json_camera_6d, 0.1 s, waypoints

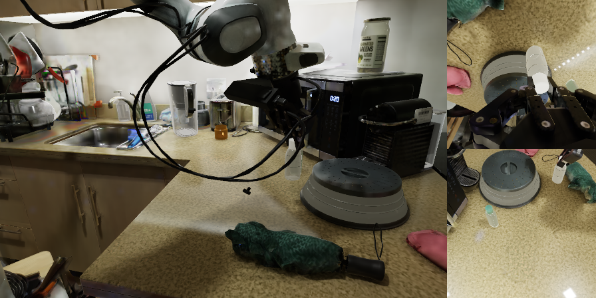R 161 -16 613, 33 81 49, -53 -28 80, 24. Camera 392, -3 -94 -33
{"arm": {"position": [0.161, -0.016, 0.613], "rotation": [-0.786, 0.522, -0.332, -0.525, -0.280, 0.804], "gripper": 0.024}}

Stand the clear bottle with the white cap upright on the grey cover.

{"arm": {"position": [0.233, -0.021, 0.618], "rotation": [-0.792, 0.508, -0.339, -0.519, -0.268, 0.811], "gripper": 0.000}}
